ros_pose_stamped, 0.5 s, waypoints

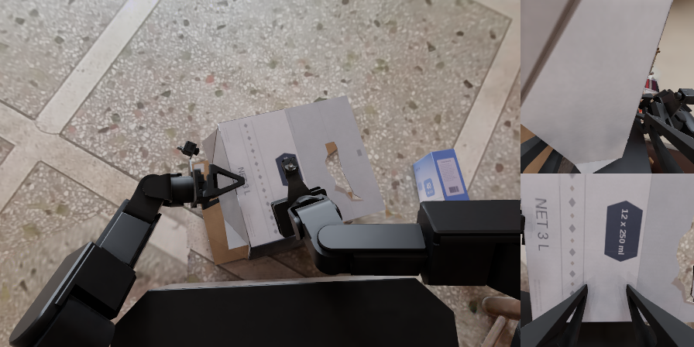R 340 -40 176, 29 9 -95, 28 -96 0, 56. L 394 84 142, 6 -97 -25, 3 -25 97, 100. Camera 226 64 950, 23 -5 -97, -5 -100 4
right_pose: {position: {x: 0.3397, y: -0.0398, z: 0.1758}, orientation: {x: -0.978, y: -0.138, z: -0.151, w: 0.022}}
right_gripper: {position: 0.0556}
left_pose: {position: {x: 0.3938, y: 0.0844, z: 0.1419}, orientation: {x: 0.790, y: 0.029, z: 0.015, w: 0.612}}
left_gripper: {position: 0.1000}

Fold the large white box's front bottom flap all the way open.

right_pose: {position: {x: 0.3279, y: -0.0398, z: 0.1671}, orientation: {x: -0.980, y: -0.146, z: -0.137, w: 0.023}}
right_gripper: {position: 0.0565}
left_pose: {position: {x: 0.3923, y: 0.1077, z: 0.1623}, orientation: {x: 0.818, y: 0.030, z: 0.020, w: 0.573}}
